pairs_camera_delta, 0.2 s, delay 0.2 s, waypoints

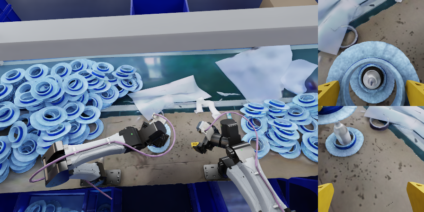R 191 146 857, -65 -6 76, 53 -75 40, 89. L -7 123 850, 33 -8 94, 85 47 -26, 77. Camera 956, -2 -48 -88

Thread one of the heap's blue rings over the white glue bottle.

R: position x=+0 y=+1 z=-1 rotation rx=-0.1 ry=+0.2 rz=+0.0 grip=+1 | L: position x=-4 y=+24 z=+44 rotation rx=+0.2 ry=-0.5 rz=-0.2 grip=-11
